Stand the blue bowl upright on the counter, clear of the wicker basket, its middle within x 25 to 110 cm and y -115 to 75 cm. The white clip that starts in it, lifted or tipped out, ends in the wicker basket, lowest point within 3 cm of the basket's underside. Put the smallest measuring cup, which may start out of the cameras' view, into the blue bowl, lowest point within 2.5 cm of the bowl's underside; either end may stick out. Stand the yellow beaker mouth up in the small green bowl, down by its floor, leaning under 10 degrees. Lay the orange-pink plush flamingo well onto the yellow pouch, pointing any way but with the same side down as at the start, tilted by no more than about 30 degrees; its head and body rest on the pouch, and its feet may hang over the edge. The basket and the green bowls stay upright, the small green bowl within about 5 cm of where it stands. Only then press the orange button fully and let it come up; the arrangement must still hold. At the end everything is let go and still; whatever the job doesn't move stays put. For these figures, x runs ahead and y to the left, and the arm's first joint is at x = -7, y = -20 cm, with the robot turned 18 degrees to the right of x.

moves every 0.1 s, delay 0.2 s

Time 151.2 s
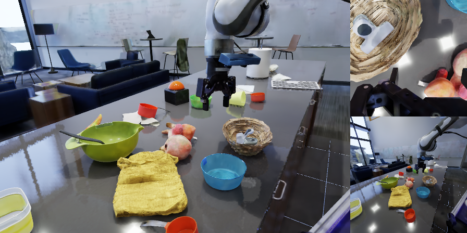C522 R529565423497599489416491447084e620452365

R465499499503517498500
R465499499504517498500
R480500500502509498500
R483501500502508498500
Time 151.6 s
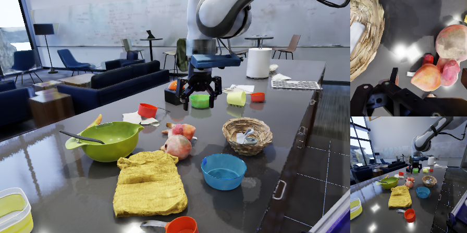C522 R514565422497600494405495470084e613453369

R484501501502511499500
R478501499502510499500
R487502499501505499500
R491501502501504499500
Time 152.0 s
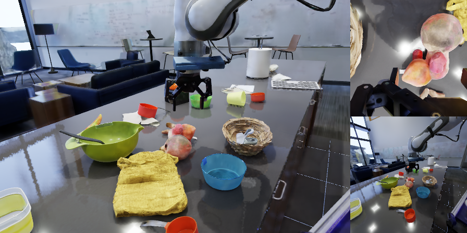C522 R507565422498600497402497483084e608455371

R492501501501506498500
R489502499501505498500
R491502500501504499500
R493500501501504499500
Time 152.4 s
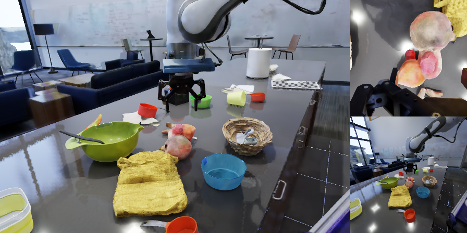C522 R502566421498600498400498492084e604457373

R496500501
R495502500501502499500
R495502501501503499500
R494502501501503499500
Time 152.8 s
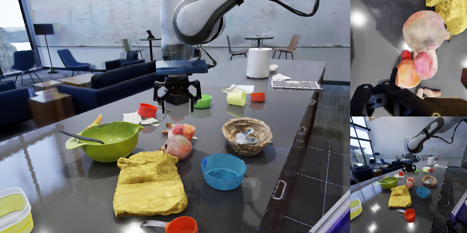C522 R499566421499600499400499497084e602458374

R496501500
hold
hold
hold
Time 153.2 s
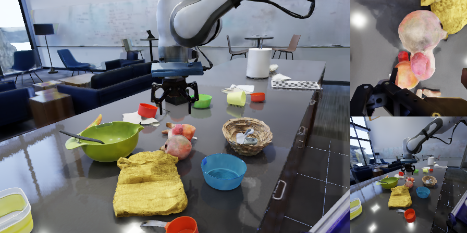C522 R497568421500600500400500500084e600459375

hold
hold
hold
hold
R501504500
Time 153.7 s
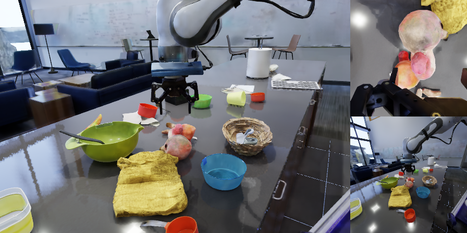C522 R497567421500600500400500500084e600459375

R501509500
R501520500
R500529501
R500532501
R499530501
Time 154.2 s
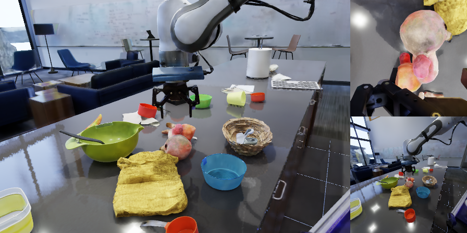C522 R498571421501600500400501500084e599459376

R499523500
R499520500
R499517501
R499516501
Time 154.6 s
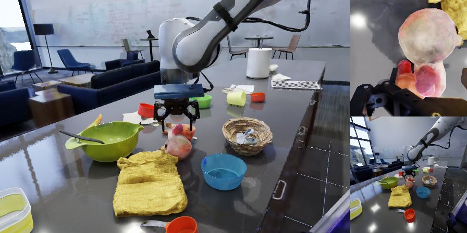C522 R498584421501600500400501500084e595462378

R499515500
R499514500
R499510500
R499507501
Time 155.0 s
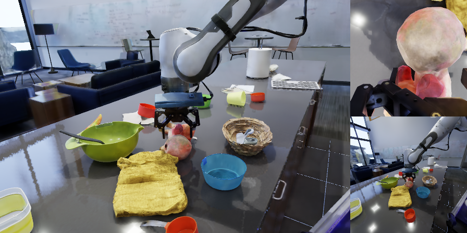C522 R498590421501600500400501500084e593464380

R500503501500500501460
R500502500500500501460
R500502500500500500460
R500501500500500500460
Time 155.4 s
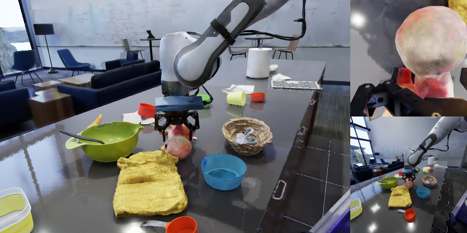C522 R498592421500600500400500500077e592464381

R499500500500500500460
R499500500500500500460
R500501500500500500460
R500501500500500500464
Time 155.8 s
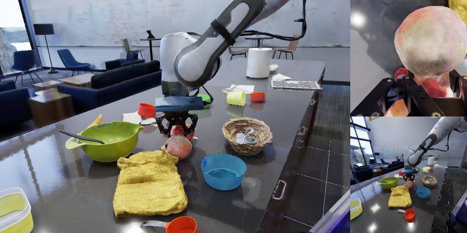C522 R498592421500600500400500500040e592464381

R501502500500500500467
R501501500500500500467
R501501500500500500467
hold
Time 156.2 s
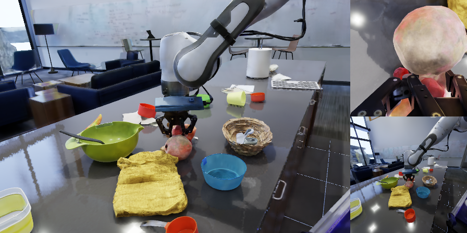C522 R498592421500600500400500500033e592464380

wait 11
R500495500
R500490500
R500478500
R498469500
R498472499
R498481498
R497492499
